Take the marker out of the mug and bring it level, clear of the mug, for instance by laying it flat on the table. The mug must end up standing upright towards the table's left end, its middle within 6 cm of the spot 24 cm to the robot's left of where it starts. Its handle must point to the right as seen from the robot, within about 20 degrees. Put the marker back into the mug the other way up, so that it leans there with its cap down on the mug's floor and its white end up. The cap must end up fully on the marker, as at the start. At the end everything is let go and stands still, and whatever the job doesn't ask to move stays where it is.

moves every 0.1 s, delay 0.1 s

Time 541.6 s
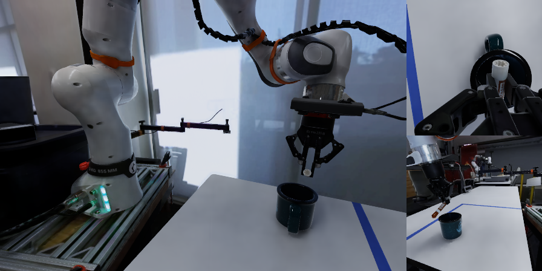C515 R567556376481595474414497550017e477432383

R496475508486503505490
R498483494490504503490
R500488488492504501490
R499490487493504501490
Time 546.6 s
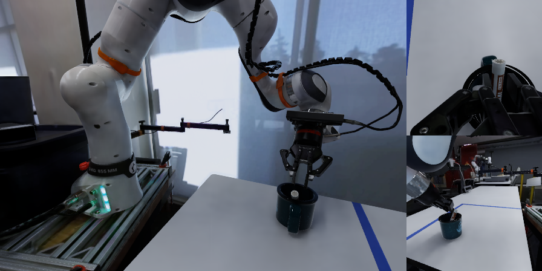C515 R566564374464572440415501553030e492445392

R502459515531500483540
R499472511535500479540
R494482508530499482538
R490489507523499486529
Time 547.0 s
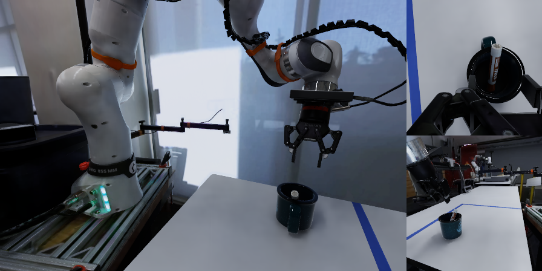C515 R570554377479592467416500554069e481435387

R489494508514499492519
R491497510508498496509
R494499509504498498500
R496499508503499499500
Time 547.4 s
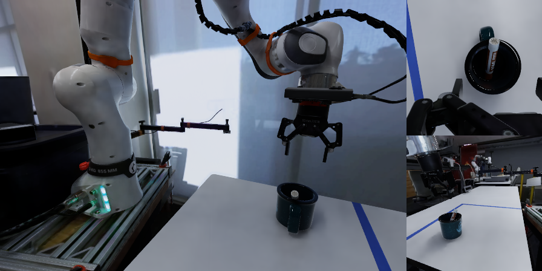C515 R568553378486596477416501554088e473430385

R497498506
R498497505
R499496503
R499497501
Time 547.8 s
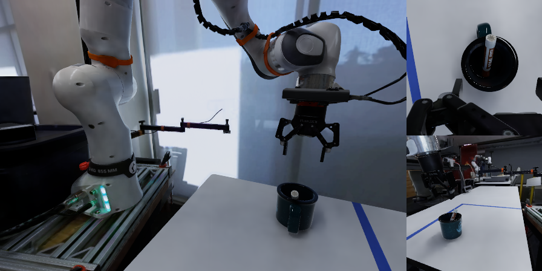C515 R568553379486597478416500554088e472429385

R499498500
hold
hold
hold
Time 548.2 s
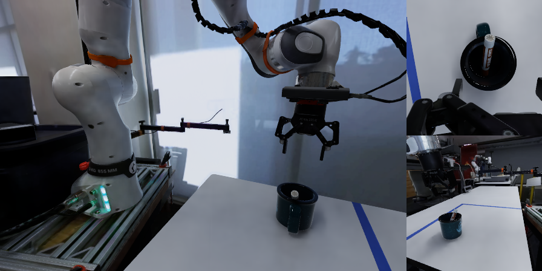C515 R567552379486597479415500553088e471429384

hold
hold
hold
hold
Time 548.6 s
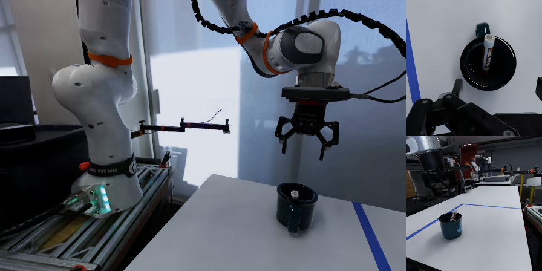C515 R567552379486597479415500553088e471429384

hold
hold
hold
hold
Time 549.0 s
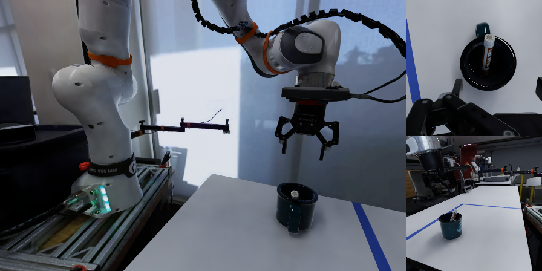C515 R567552379486597479415500553088e471429384

hold
hold
hold
hold
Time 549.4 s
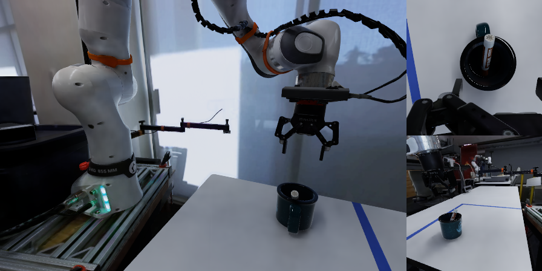C515 R567552379486597479415500553088e471429384

done
